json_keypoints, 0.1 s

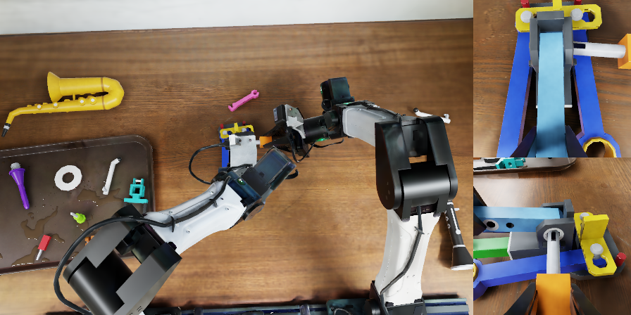R 391 -54 48, -1 92 -39, 100 0 -3, 22. L 318 14 62, 59 5 -80, 9 -100 0, 17. Camera 27 35 890, 36 -1 -93, -4 -100 0
{"right": {"points": [391.7, -164.1, 95.5, 369.6, -53.7, 49.0, 411.4, -53.9, 47.8]}, "left": {"points": [247.2, 7.0, 158.5, 320.1, -4.8, 62.1, 316.7, 32.0, 62.1]}}

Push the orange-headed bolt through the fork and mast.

{"right": {"points": [389.0, -161.5, 95.5, 373.5, -51.0, 49.0, 402.8, -51.1, 48.1]}, "left": {"points": [243.7, 8.1, 153.4, 314.3, 4.7, 55.8, 312.5, 26.6, 56.2]}}
